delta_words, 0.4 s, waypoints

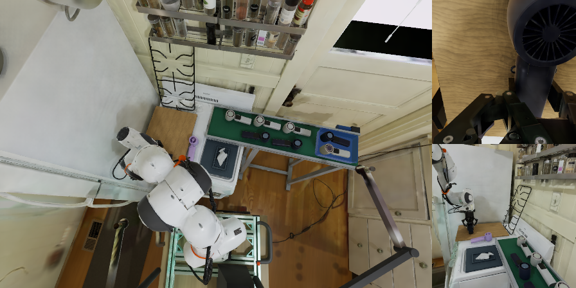R -336 1092 285, 23 97 -4, 16 0 99, 39. Camera 1152, -1 95 31, 100 1 0

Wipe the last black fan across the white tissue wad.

R right 12 up 83 near 3 tipright 1 close 39
